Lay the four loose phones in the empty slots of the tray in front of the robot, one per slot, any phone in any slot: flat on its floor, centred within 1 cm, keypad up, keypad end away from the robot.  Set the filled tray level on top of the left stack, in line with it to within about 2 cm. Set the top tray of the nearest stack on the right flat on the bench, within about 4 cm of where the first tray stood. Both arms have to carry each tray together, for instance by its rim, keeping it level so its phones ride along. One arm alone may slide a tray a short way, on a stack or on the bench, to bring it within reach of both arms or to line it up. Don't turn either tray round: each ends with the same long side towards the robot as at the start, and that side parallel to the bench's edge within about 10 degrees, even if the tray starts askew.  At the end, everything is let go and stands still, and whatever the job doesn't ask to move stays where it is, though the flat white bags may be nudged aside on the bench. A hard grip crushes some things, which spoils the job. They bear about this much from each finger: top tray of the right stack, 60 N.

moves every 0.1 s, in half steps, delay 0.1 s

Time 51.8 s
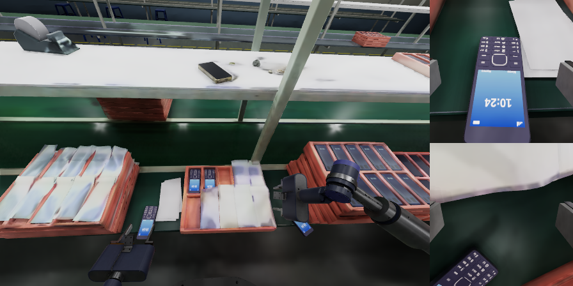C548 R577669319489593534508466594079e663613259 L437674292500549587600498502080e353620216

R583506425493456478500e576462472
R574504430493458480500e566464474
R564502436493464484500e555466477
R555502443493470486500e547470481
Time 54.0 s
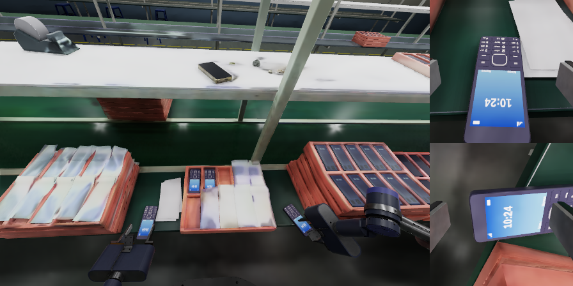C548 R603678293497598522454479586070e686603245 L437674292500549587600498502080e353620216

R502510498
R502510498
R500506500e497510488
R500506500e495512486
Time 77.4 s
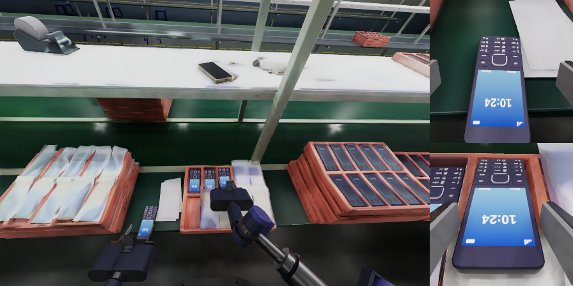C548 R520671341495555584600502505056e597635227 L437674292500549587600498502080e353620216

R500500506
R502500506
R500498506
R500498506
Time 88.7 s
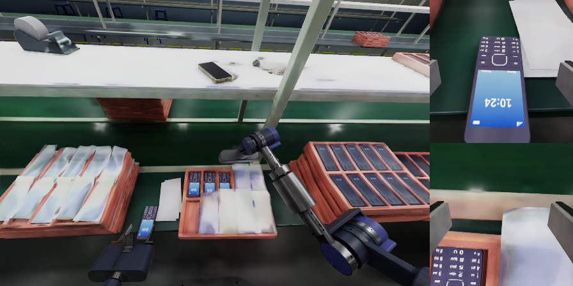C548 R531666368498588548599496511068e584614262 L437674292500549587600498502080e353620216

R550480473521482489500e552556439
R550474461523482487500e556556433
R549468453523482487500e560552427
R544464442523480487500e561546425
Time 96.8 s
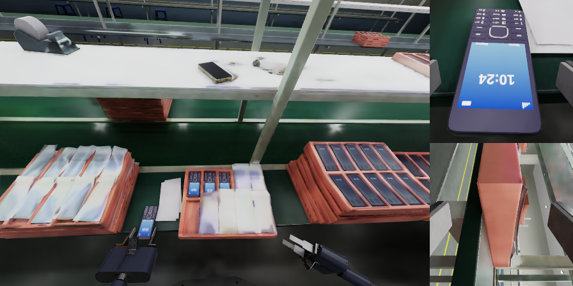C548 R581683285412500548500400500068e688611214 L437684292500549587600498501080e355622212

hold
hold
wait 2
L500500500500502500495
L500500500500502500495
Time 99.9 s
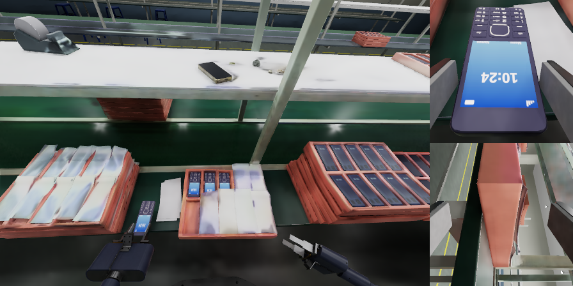C548 R581683285412500548500400500068e688611214 L437671292500550587600498501056e352621211

L500496500
hold
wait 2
L512500501e512508499
L542500503e543526491
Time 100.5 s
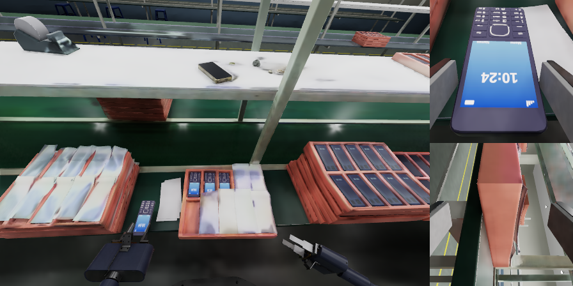C548 R581683285412500548500400500068e688611214 L438669292500550587600498501056e354622210

L580498505504500500500e579544483
L610494505e614554475
L628488502502498498500e636554466
L636484498e651544461
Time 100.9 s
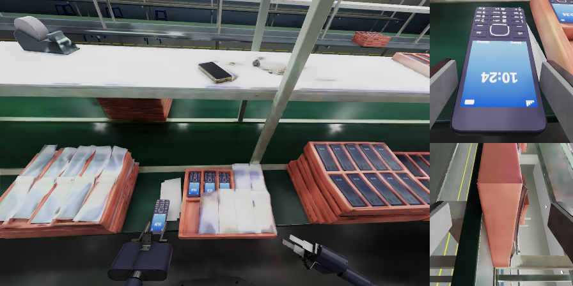C548 R581683285412500548500400500068e688611214 L456668293500548588600499501056e372630206

L633480494498498498500e649530461
L617476489496496498500e636516464
L595478488e610506471
L556486493498500500500e565500482
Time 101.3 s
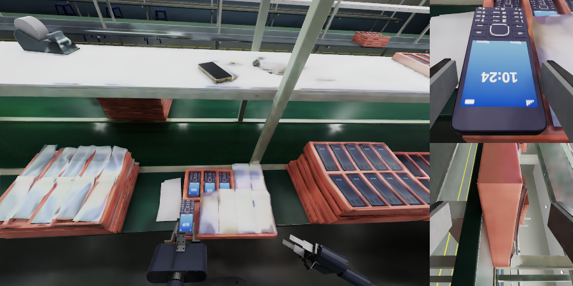C548 R581683285412500548500400500068e688611214 L480664292499549587600498503056e399636199

L522494497e524500493
L504498498
hold
hold
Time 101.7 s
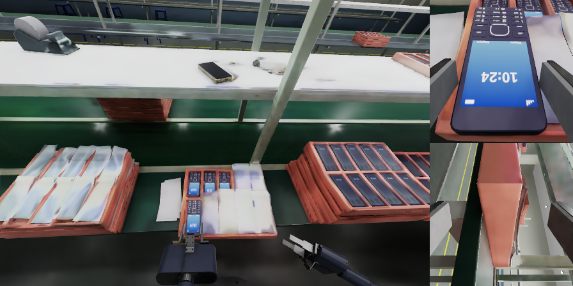C548 R581683285412500548500400500068e688611214 L487663291499549587600498503056e407636196

hold
L495504512490500499500
L491510519480500499500
L493508518484500499500
L495508516486500499500
L493508518484500497500e498498532
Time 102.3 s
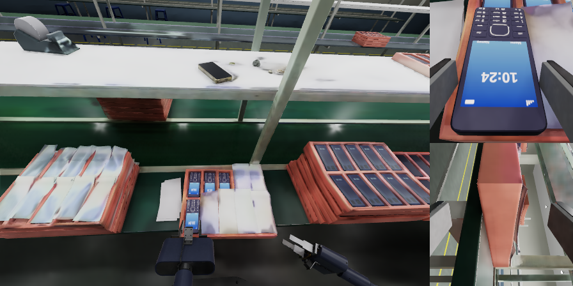C548 R581683285412500548500400500068e688611214 L485665294499559581600498503056e408636198

L493506518484500497500e496498536
L495504512492502500500
L498508504
L498514502
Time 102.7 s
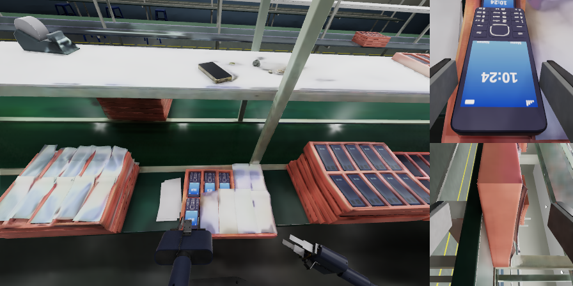C548 R581683285412500548500400500068e688611214 L484666297500565576600497502056e408636203

L500514502
L500512500e493498516
L498512500e491498517
L498512502
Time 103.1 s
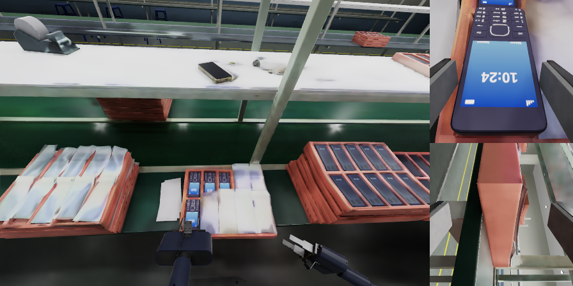C548 R581683285412500548500400500068e688611214 L484669297500565576600497502056e406636204

L500510500
L500508500
L500508500
L500506502
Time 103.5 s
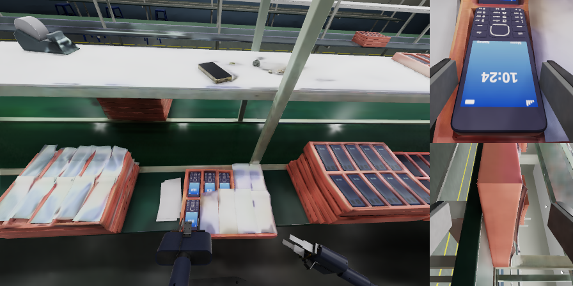C548 R581683285412500548500400500068e688611214 L484671297500565576600497502056e405636205

L500506502e497498514
L500506500e495498514
hold
L500502502
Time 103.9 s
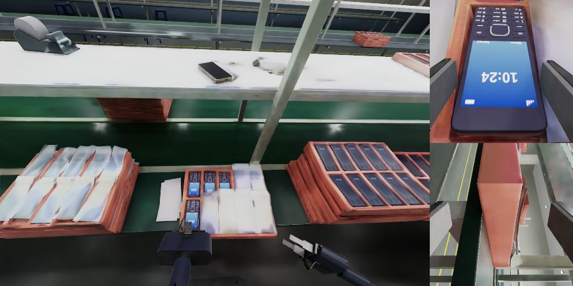C548 R581683285412500548500400500068e688611214 L484672297500565576600497502056e404636206

L500502504
L500502504
L500500504
L500500504
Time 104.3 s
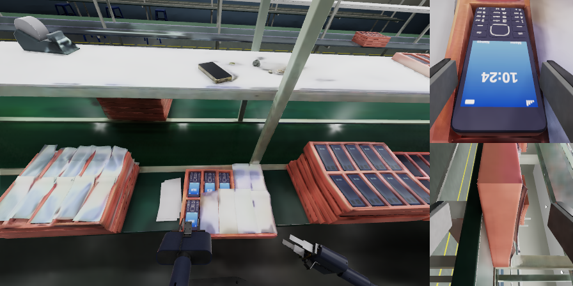C548 R581683285412500548500400500068e688611214 L484673297500565576600497502056e404636207

L500502506
L500502506
L500502506e499498516
L500502504e499498516
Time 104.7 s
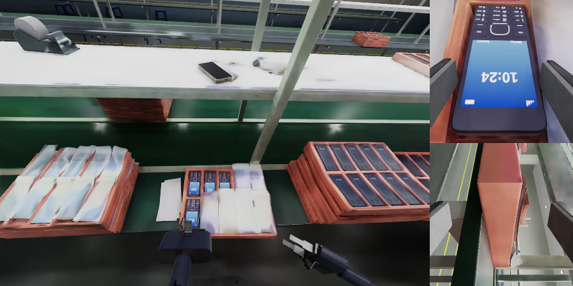C548 R581683285412500548500400500068e688611214 L484673298500566575600497502056e404636208

L502500504
hold
hold
hold
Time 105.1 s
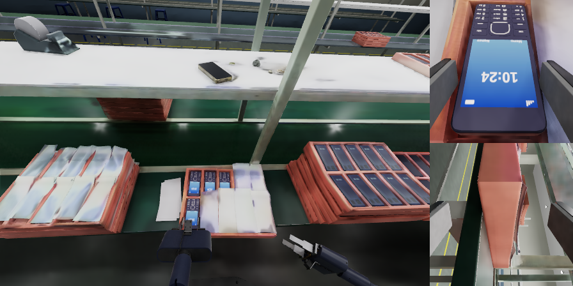C548 R581683285412500548500400500068e688611214 L484674299500566576600498502056e404636209

hold
L500500500500498500514
L500500500500498500512
hold
hold
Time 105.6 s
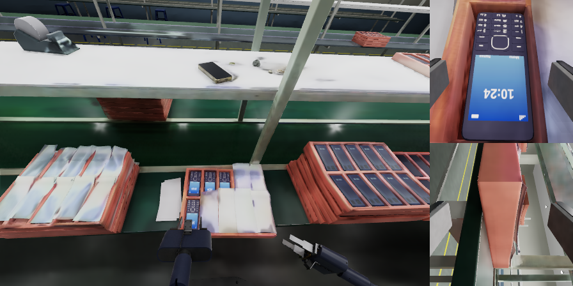C548 R581683285412500548500400500068e688611214 L484673299500565576600497502068e404636209

hold
hold
L500488500
L500476500
L500472502
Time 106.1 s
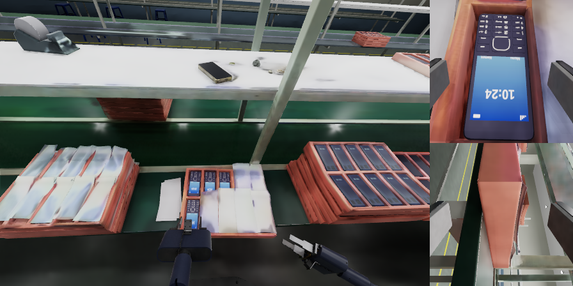C548 R581683285412500548500400500068e688611214 L484672299499565576600498503068e404636210

L500472500
L500472500
L500472500
L500472500
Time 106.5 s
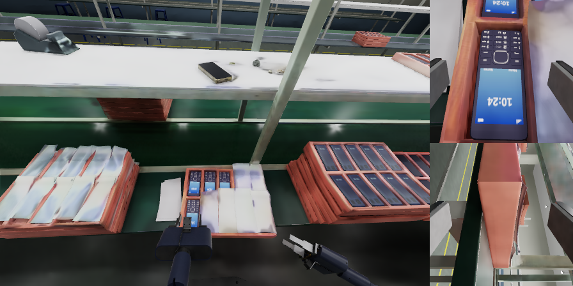C548 R581683285412500548500400500068e688611214 L483666299499565576600498503068e405635210

L500478500
L500490500e497498512
Le495498512
hold
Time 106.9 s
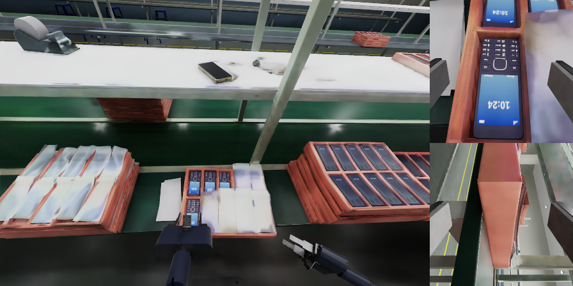C548 R581683285412500548500400500068e688611214 L484662299499565576600497503068e406635211

hold
hold
L497504512498500502500e504498508
L483516545492498508500e510494531
L465526586485494513500e520486559
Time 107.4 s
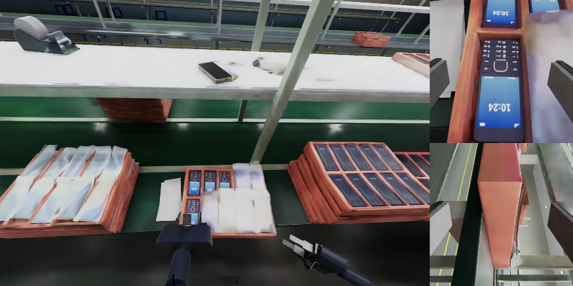C548 R581683285412500548500400500068e688611214 L483663302498567574600499503068e407634215

L451530617479492515500e529478584
L446528629471490512500e536468598
L450518625465490508500e542456607
L465506614462492500500e544446609
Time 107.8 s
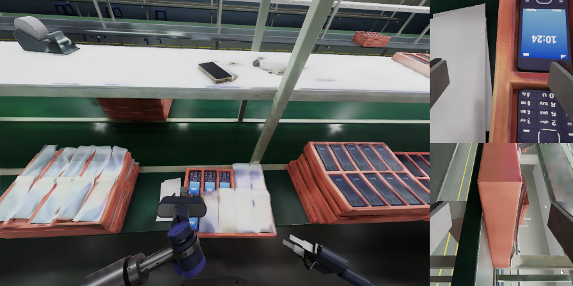C548 R581683285412500548500400500068e688611214 L472670326487579560599511508068e413629232

L484496593461496490500e540442601
L506486572463500484500e537440590
L521478547469502480500e532444572
L526476532477504481500e525454554
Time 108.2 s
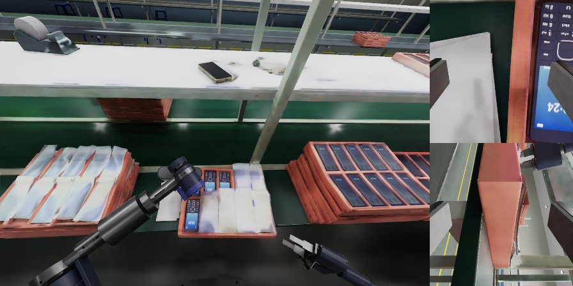C548 R581683285412500548500400500068e688611214 L469670343492593535600506506068e421618251

L521482519487504489500e516472531
L508494506494500496500e507488514
L502496502
hold
